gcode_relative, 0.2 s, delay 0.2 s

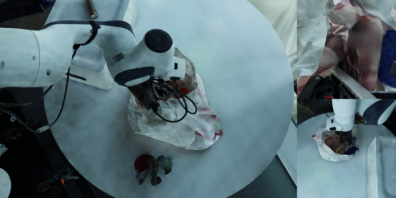R 666 -12 88, -2 -1 -100, -15 99 -1, 75. Camera 486 -264 1014, 15 24 -96, 85 -53 0

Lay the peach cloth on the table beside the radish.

G91 G1 X-0.4 Y-0.5 Z-2.1 A0.0 B0.0 C0.0 S70.9
